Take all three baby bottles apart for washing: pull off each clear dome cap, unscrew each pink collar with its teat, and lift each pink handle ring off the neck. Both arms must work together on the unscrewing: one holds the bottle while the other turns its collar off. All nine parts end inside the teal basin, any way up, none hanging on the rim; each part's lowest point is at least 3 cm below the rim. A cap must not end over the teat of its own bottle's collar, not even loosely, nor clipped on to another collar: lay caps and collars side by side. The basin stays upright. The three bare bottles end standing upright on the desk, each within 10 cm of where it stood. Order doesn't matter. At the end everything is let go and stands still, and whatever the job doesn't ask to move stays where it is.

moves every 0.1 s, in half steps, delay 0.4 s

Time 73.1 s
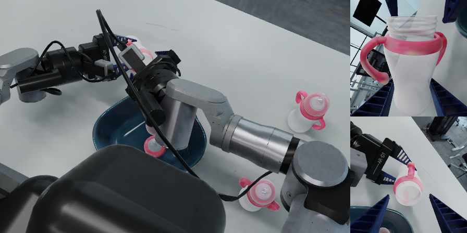C572 R480717359466563570575473560079e554652275 L475732375589530535502573432059e384672302

R498510505
R498510505
R498510505
R498510505
R498510505
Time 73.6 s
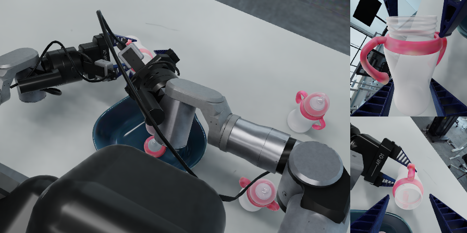C572 R479718361466562571575474560079e553654275 L475732375589530535502573432059e384672302

R498510505
R501508502
R500506500498500501460
R500504500500500500460
R503504501499500498460
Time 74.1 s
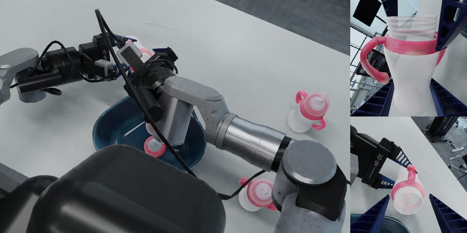C572 R478720362466562571575473560079e551654276 L475732375589530535502573432059e384672302

R503504501499500498460
R503502501500500500460
R503502501500500500460
hold
hold
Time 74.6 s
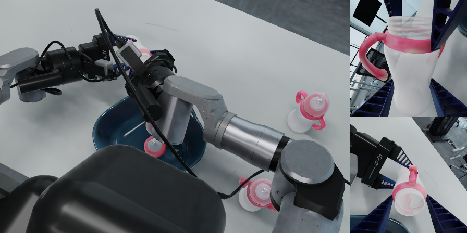C572 R478720363465562570575474560064e550655276 L475732376589530535502573432059e384672302

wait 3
R507494492
R512486483
R510482480
R503480479 L497500504
R502480477
R502478477
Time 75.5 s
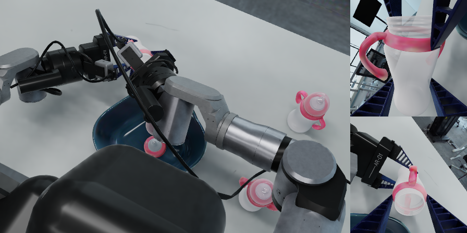C572 R479720362466562570575474560064e552654276 L475732375589529534502573432060e384672302

R501476479
R501476479
R503476479
R501478479
R500480478
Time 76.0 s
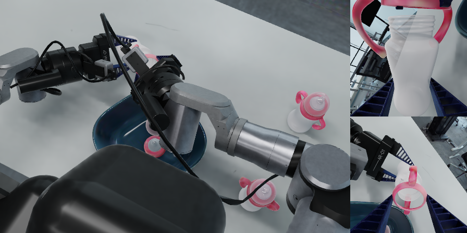C572 R482716356466563570575473560064e557652274 L475732375589530535502573432059e384672302

R500480478504498505490
R502480477505496506490
R503484474503496505490
R503482474503498505490
R502492472500498504490
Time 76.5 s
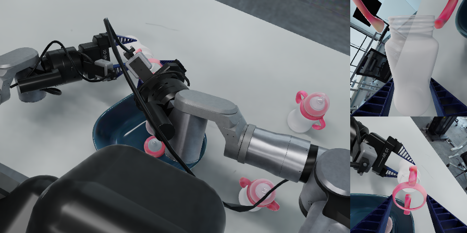C572 R484711351466562571575473560064e562650271 L475732376589530535502573432059e384672302

R502502472498496505490
R503506474496496506490
R505508473495498504490
R503514474493498503490e511508486 L493502499496496497490
R499520476489498501490e505506493 L487502500495492494490
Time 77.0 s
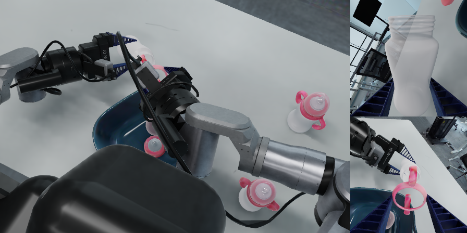C572 R487709345463560571575475561064e568650267 L475732376589530535502573432059e384672302

R499518480487498502490 L483504497492492493490
R500518482489498501490 L485504496492494493490
R504518485489498501490 L485504496494494492490
R499516485487498500490 L479506497491492491490
R501512488488498497490 L472506498489490490490
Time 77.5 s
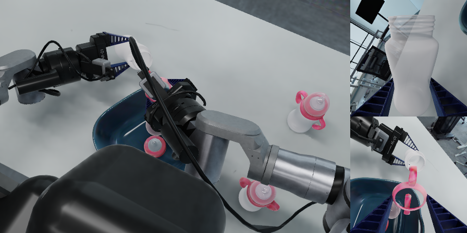C572 R489713339460564566575481564064e571651264 L473732376588528537507572430059e383673301

R499512489488498497490 L471504499489488490490
R498514487486498498490 L471506496490488489490
R497510493488498497490 L473506495490490489490
R496506495492498497490 L471506496490490489490
R496506495493500499490 L471504499490490489490
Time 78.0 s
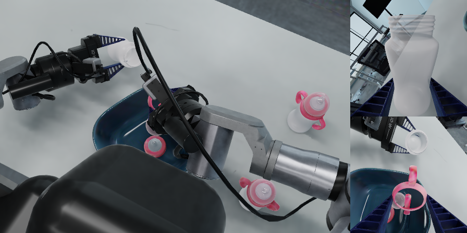C572 R491718335461572557574488566064e571648265 L467733377587524542518565426059e382674298

R497508493490500498490 L471506496489490490490
R495504494492498497490 L472506498491490491490
R494502496495498498490 L473504495491492491490
R496506495493498499490 L471504496491492491490
R496506495492500497490 L471506499491490491490
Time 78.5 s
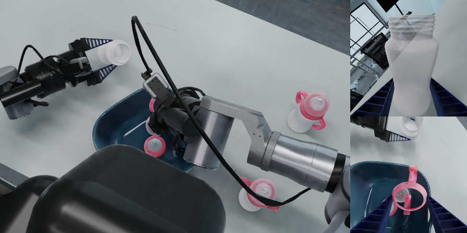C572 R491722333462579549574494567064e569646267 L459733377585520549531556423059e380676293

R496504497492500497490 L471506499491490491490
R493504495493498499490 L471506496491492491490
R496504497493498499490 L472506498491492491490
R496506495490498498490 L472508498491490491490
R496506497492500497490 L471506496491490491490
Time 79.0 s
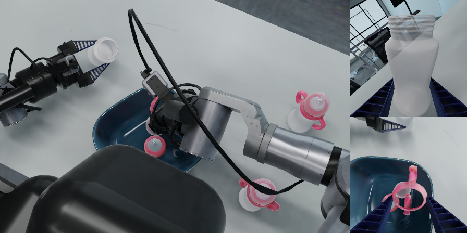C572 R492724332464583543574497567064e567644269 L452734377582517555543546422059e379677289

R494504496493500499490 L471506496491492491490
R493506495490500498490 L472506498491492491490
R496506497489500496490 L471508499491490491490
R495506498490498498490 L471510496491490491490
R495506498490498498490 L471510496491492491490
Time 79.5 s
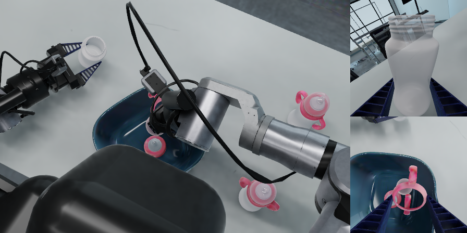C572 R492726331466587536574501568064e564643271 L445735377578515560552536423059e377677286

R495506498490500498490 L472510498491492491490
R494506501490500498490 L472510498490490489490
R494506501490500498490 L474510497490490489490
R494506501492500497490 L476510496491490491490
R494502501495498498490 L483508497493492495490
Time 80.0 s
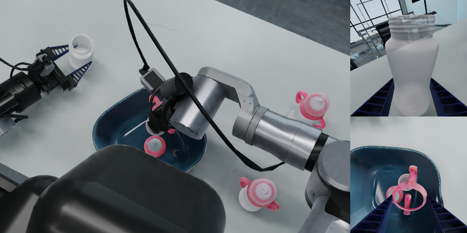C572 R492729329468591527574506567064e561643274 L437737377574513565561525425059e377678284

R491506500495498498490 L488510497492494493490
R491510500493500499490 L488510497491492491490
R491512500493500499490 L488514497492492493490
R494510501 L488514497492492493490
R493510499496500500490 L488510497494492492490
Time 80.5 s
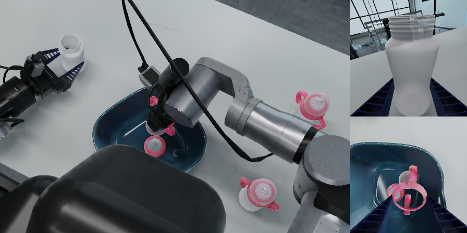C572 R492731329471594519574509567064e556644276 L431739377570513571569514429059e377679282

R494508496 L492508497496496495490
R492508497497498499490 L496508497496496495490
R492508497497498499490 L498508496496496495490
R492510497 L500510496496496495490
R495510498496500500490 L498510496496496495490
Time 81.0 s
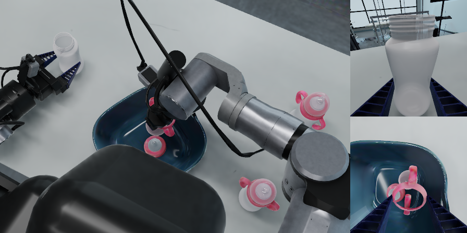C572 R492734329472595515574511566064e552646278 L428741377565513575575505434059e378680281

R492510497 L499510498496496495490
R493508499 L497510499496496495490
R493508499498498501490 L499510498496496495490
R493506499 L501506497
R492506497 L503508496
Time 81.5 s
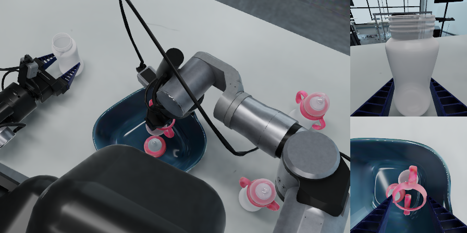C572 R491736329473596512574512566064e550647278 L427743377563513576577500436059e378681280

R492508497 L501510497
R492508497 L503512496
R493508499 L505512496
R493506499 L505508496
R493502499 L503504496
